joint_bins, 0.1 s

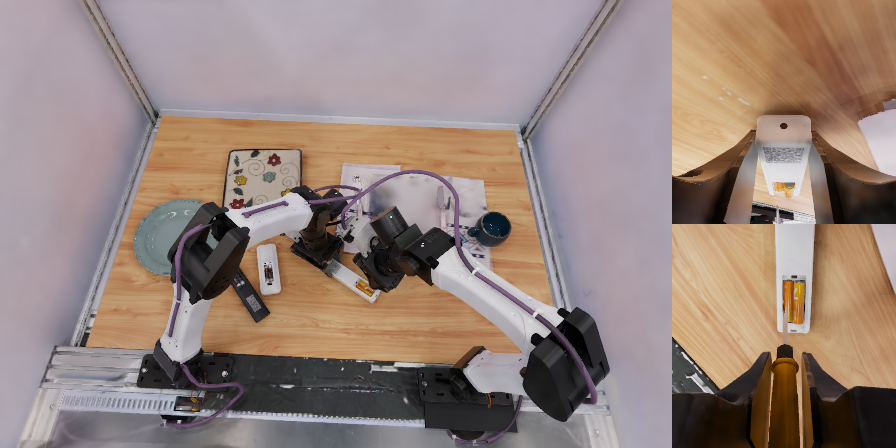R joints 41 78 57 -44 -12 -12, 199 -103 113, 18 41 -89, 83 -54 -9, 18. L joints -42 122 87 -54 6 -99, 265 -1 16, -7 -9 -99, 84 -54 -1, 35. Camera -106 -17 937, 47 1 -88, 4 -100 1

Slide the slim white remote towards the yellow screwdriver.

128 128 127 129 128 128 0 128 128 128 128 128 128 65
